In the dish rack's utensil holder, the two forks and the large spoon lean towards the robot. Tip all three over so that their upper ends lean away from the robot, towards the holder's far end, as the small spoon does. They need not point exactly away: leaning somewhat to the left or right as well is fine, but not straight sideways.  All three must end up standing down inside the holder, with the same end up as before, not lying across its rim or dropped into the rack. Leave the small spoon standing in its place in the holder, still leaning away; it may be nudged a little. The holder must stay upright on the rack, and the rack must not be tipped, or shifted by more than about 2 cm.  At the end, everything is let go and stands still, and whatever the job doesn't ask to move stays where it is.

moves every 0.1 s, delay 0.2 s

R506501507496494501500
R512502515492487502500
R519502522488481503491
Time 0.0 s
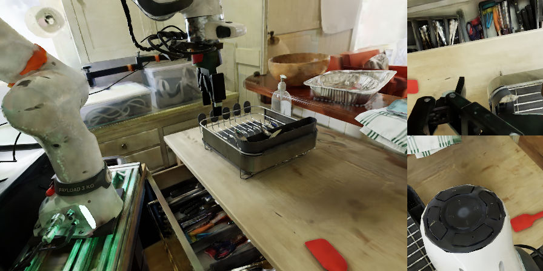C526 R501558395499600499473500596085e390455372

R525502525486478504491
R528502526485477505489
R529503524485476506500
R529502524484476506493
R528501524484477506500
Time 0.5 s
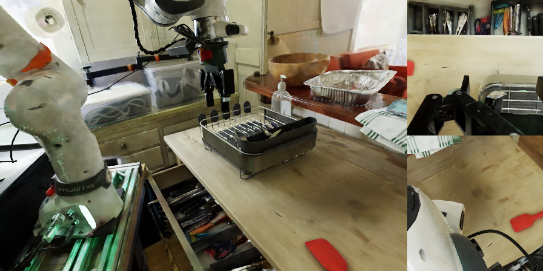C526 R506560404500599484450514586072e400453375

R528500524484477506492
R527500524485477507500
R528500524485477507492
R528500525484477506500
R529500525484477506492
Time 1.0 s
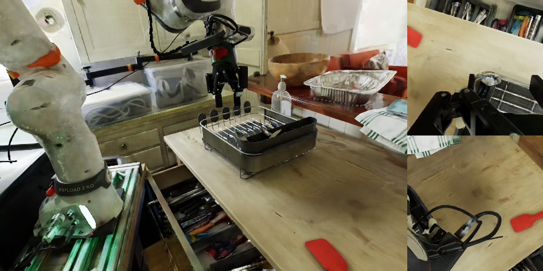C526 R514561413502594466428525565063e415451381

R528500526484477506500
R529500526484477506492
R529500526485477506500
R523499519489484504500
R521498517489485504500
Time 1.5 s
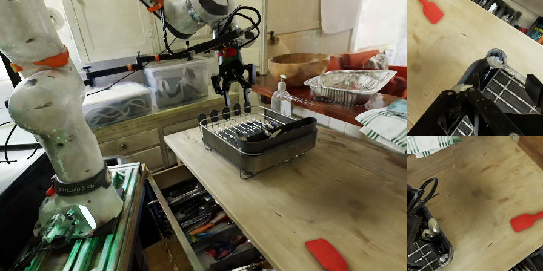C526 R522562422509587451412530536051e429453387

R520497515490486504500
R519496514490486503500
R515496512492490503500
R513496510493491502492
R512496509493492502492
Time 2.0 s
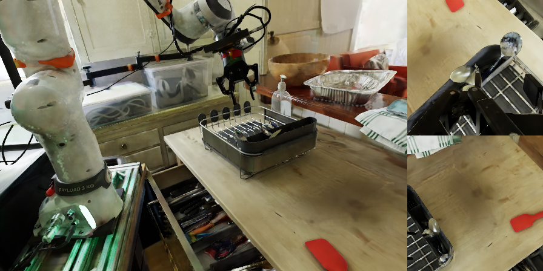C526 R527563428515582444406530518051e437455391

R512496508493492502493
R512496508493492502500
R512496509494492502500
R512496509494492502500
R510496507495494502500
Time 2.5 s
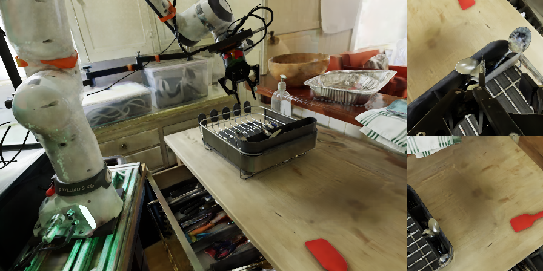C526 R530564431519579441405529508042e441457393

R508495504496496501500
R507495502497497501500
R506494501497498501500
R505494500497498501500
R505494500497498500500
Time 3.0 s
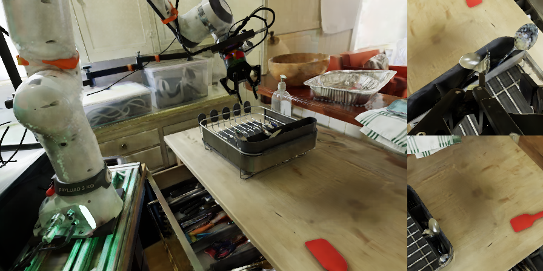C526 R531564432521577440404528504042e443458395

R504496501
R502498501
hold
hold
hold
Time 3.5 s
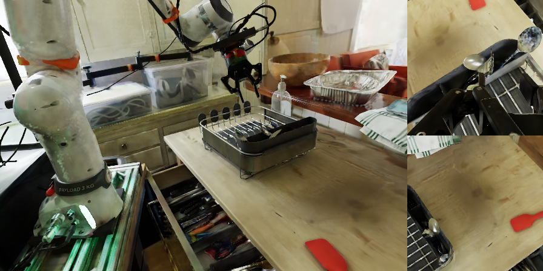C526 R533563432522576439404528501042e444458395

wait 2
R504511491
R508523483
R508525481
R510533477
R510535477
R509532479
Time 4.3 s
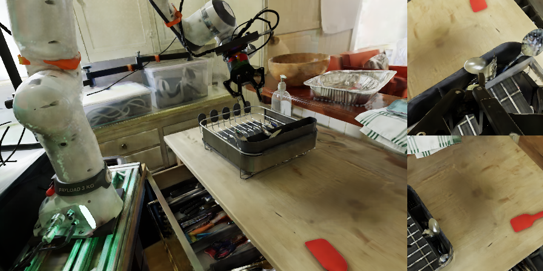C526 R535567428521575437404527500042e446459395

R506529481503500499500
R504524484503500498500
R503520486503501498500
R501516489503501497500
R501514491503501497500
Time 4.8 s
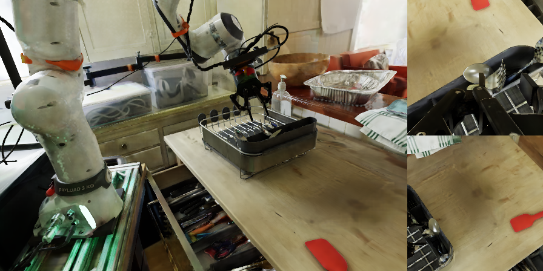C526 R538576422521575437403526499042e450461395

R500513492503501497500
R500513492503501497500
R500513492503502497500
R500514491503502498500
R500512492503502498500
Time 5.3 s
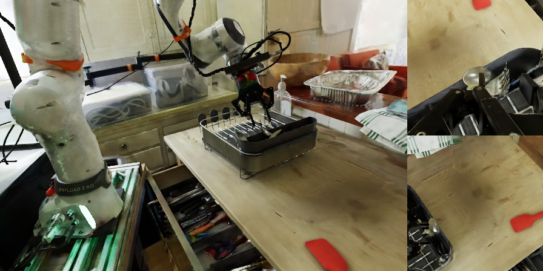C526 R539579419522575437404526498042e451461395

R499510494503502498500
R499508496503501497500
R498506497503501497460
R498506498503501497460
R497505498503502497460
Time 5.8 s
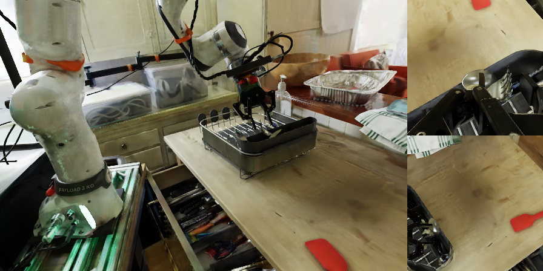C526 R540581418521575437403526498041e452462394

R497504497502501498469
R498501497502501499478
R499499498501500499486
R499497498501500499493
R498498499500500500493
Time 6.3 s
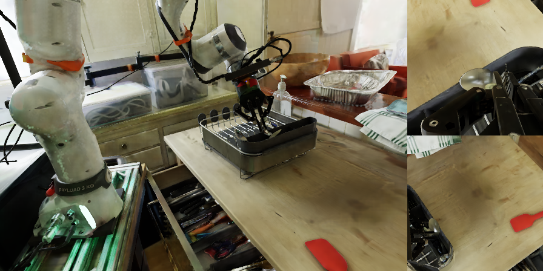C526 R540583418522576439404528500008e452461394

R498498499500500500493
hold
hold
hold
hold
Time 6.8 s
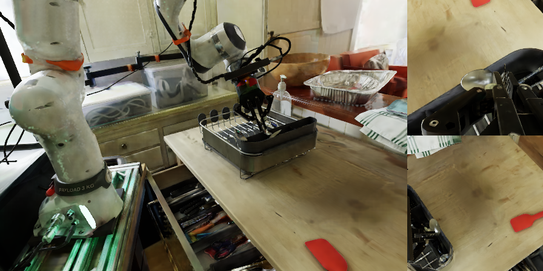C526 R539583417522576439404529501007e451461394

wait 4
R501496502497498502493
R503492503495497504493
R506484506489494508493
R511477509484491512493
R516476513482488514493
R520480516481487516493
R523485516482487517493
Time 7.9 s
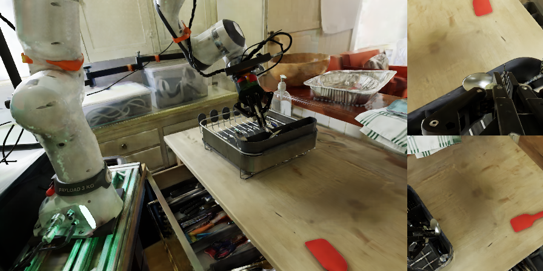C526 R540577417521571432403521491007e452462396

R524489516482487517493
R526491516482486518493
R526492516482486518493
R526492516483485518493
R526493517484485519493
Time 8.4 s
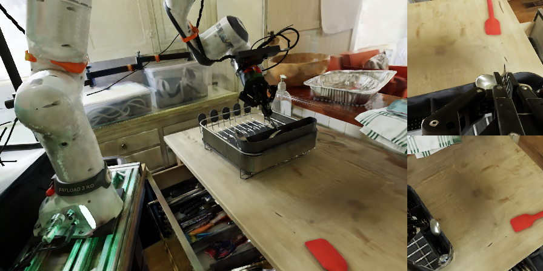C526 R545571421522559423404498472007e458467401

R526494516485485519493
R526495515486486519493
R527497515486486520493
R527498514487485520493
R527500514488485520493
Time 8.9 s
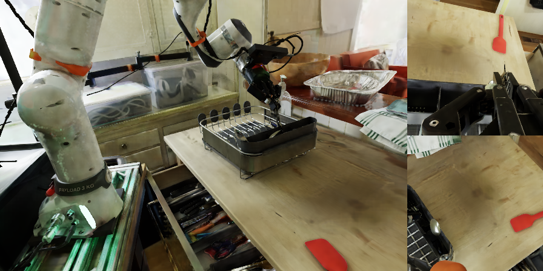C526 R553568425526551418415473456007e463473406

R526502514488485521493
R525503514489485521493
R525505514489485521493
R525508513490485522493
R525510513491485522493
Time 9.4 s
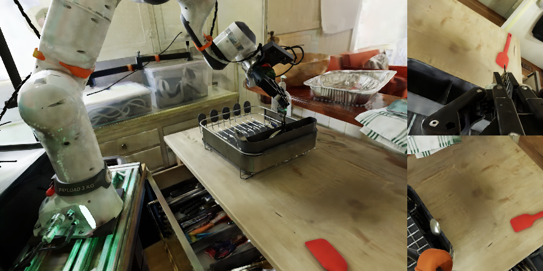C526 R560568429531548418434448445007e467478409

R525513513493486522493
R524515513494486522493
R521514511496490517493
R519514510497491515493
R518514509498492514493
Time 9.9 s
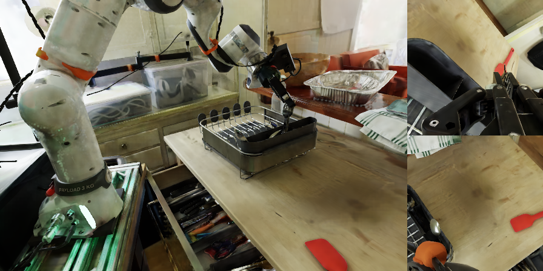C526 R566571432533549419459430441007e470482410

R517514508499492513493
R516513507499493512493
R514511506499495509493
R513511506499495509493
R513512507499495510493
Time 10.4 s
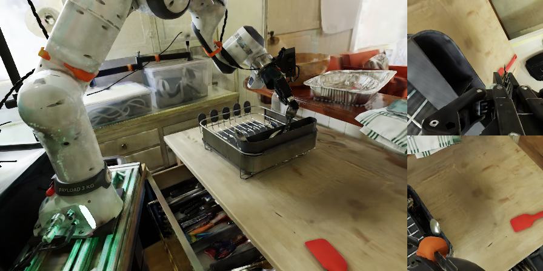C526 R570574433533552421474425440007e473485411

R513513507499495510493
R511511506500496508493
R509510505500497505493
R508508504500498504493
R507507503500499503493
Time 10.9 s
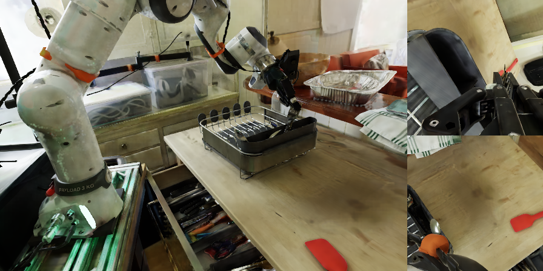C526 R572575434533554422482423439007e474486411

R507506503
R506506503
R506506503
R504505502
R502502501
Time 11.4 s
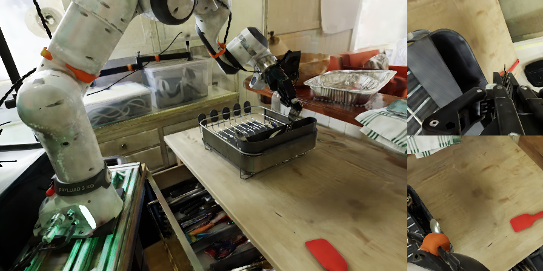C526 R573577435533554423484423439007e475488411

hold
R498499499
R498499499
R498499499
R498499499
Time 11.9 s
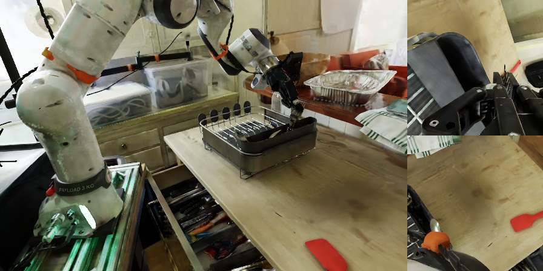C526 R574577435532555423485422439007e476489411

R498499499
R498499499
hold
R499499499500500499540
R499499500500500499540
R499499500500500499540
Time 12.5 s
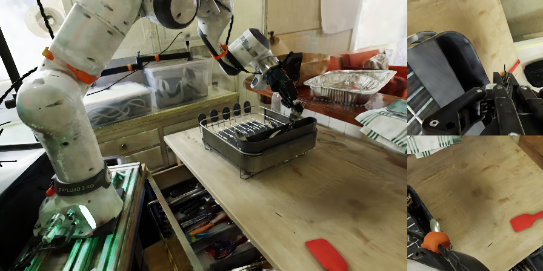C526 R574577435532554423485422439008e476489411

R499499500500500499536
R499499500500500499528
R499499500500500499520
R499499500500500500511
hold
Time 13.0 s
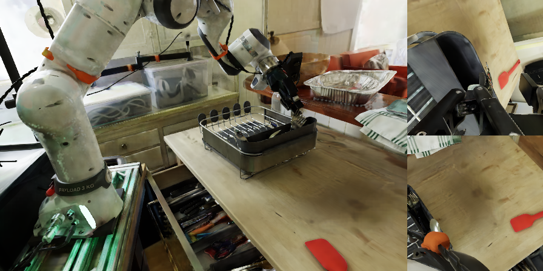C526 R574577435532554423485422439050e476489411

hold
hold
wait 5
R494493511
R490486522500500500500
R482485523504502496500
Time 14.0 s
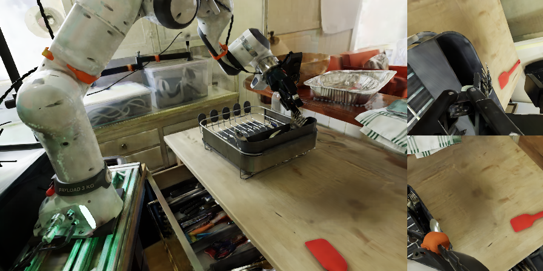C526 R573577435532554422485422439053e475489412

R476486520507504492500
R469492506512507488500
R462498492515509485500
R458503483517509483500
R456504478518509482500
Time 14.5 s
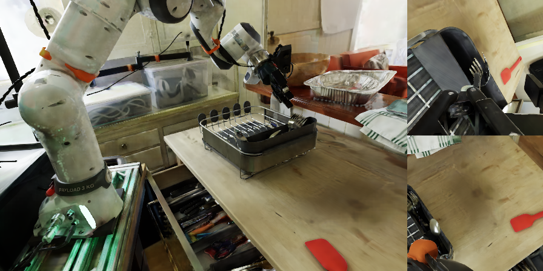C526 R566572442536555425474428435053e470483411

R454504476519510481500
R453504476520510480500
R453503477520510480495
R453502478520509480495
R453501479520509480500
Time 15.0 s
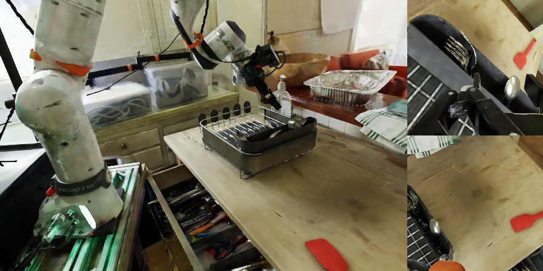C526 R553573435542559432450452428052e459469403

R454500480520509480500
R455499480520509480500
R457498481520509479500
R459497481519508479500
R461497482519508478500
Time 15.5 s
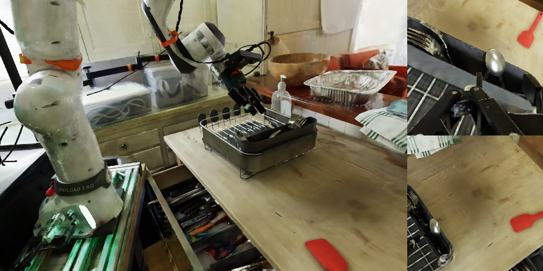C526 R536574428549562439433482428048e444459396

R462496483519507478500
R463496484519507477500
R475495490514505483500
R477494492513504485500
R480494496513504486500
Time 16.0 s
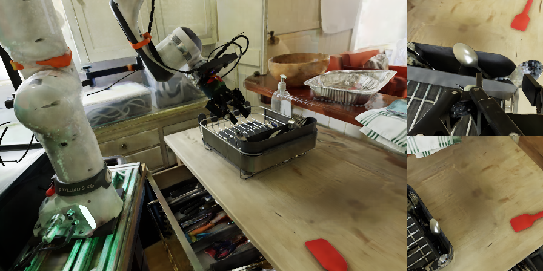C526 R522575420558560445425514436048e429453390

R481495498513503486500
R487495501510502489500
R489495502509501491495
R491495503508501492495
R492495504508501492500
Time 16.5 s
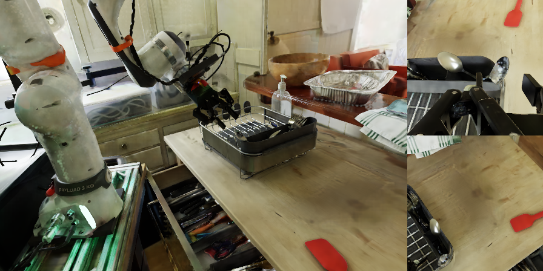C526 R514574416563557447424531443047e419452387

R493496505508500492500
R494496506507500493500
R494496506507500493500
R495496506507500494500
R496496507506499495500
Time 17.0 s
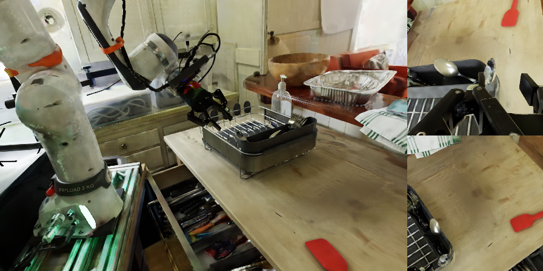C526 R510574414565555448425540448042e415451385

R499496508505498496500
R501496510504498497500
R503496511504498498500
R504496512503498499500
R504497512503497499500
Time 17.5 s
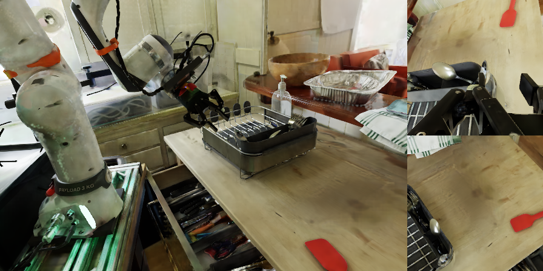C526 R508574413567554448425544450042e412451384

R504497512503497499500
R504497510503498499500
R503497507
R502498504
R502499503
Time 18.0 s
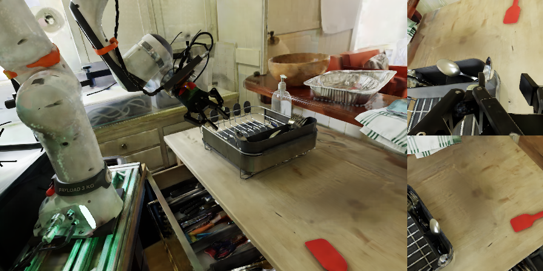C526 R509574415568555451427546449042e411451384

R502500502
hold
hold
hold
R500502499
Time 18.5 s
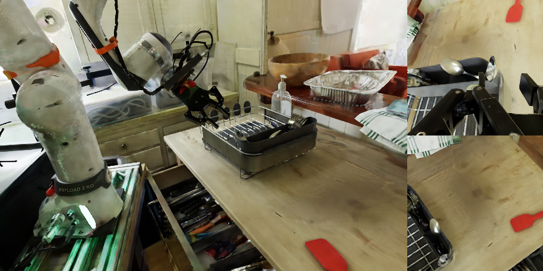C526 R509573416568555452427546449042e411451384

R500502499
R500502499
R500502499
R500502499
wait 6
R511508496499501499500
R518514492499502498500
R522519490498502498500
R521521490498503499500
